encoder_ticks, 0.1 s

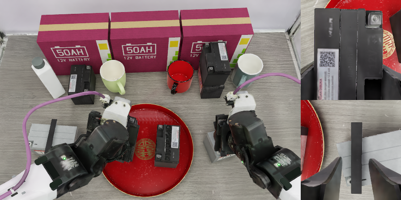R joints 29 58 40 -27 14 18, 258 -195 135, 71 12 -69, 12 -99 -4, 33. L joints -51 71 50 -27 -26 -22, 247 99 151, 72 -20 -67, -31 -95 -5, 71. Camera 1 0 858, 45 1 -89, 0 -100 -1
2374,2712,2503,1742,2209,2248,33,1464,2857,2617,1746,1752,1800,71

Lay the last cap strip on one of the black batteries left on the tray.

2374,2711,2504,1738,2212,2251,34,1463,2836,2636,1777,1726,1807,54
